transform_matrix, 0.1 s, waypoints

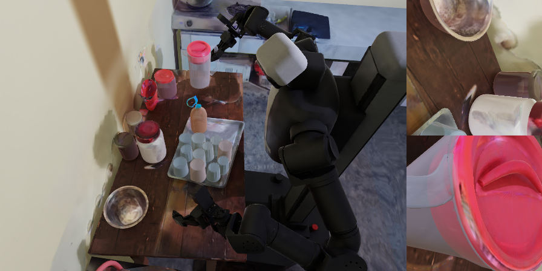R 364 -557 180, 60 42 -68, 43 -89 -17, 8. L 376 279 178, 66 -48 -58, -58 -81 0, 92. Camera 243 688 1150, 8 -59 -80, -99 -13 0
right matrix: 0.674 0.433 0.598 0.364 0.192 -0.885 0.423 -0.557 0.713 -0.170 -0.680 0.180; gripper: 0.008
left matrix: 0.466 -0.584 0.664 0.376 -0.338 -0.812 -0.477 0.279 0.818 -0.002 -0.575 0.178; gripper: 0.092

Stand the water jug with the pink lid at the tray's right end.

right matrix: 0.662 0.484 0.572 0.339 0.231 -0.858 0.459 -0.520 0.712 -0.172 -0.680 0.191; gripper: 0.000
left matrix: 0.464 -0.590 0.660 0.376 -0.338 -0.807 -0.484 0.279 0.819 0.001 -0.574 0.178
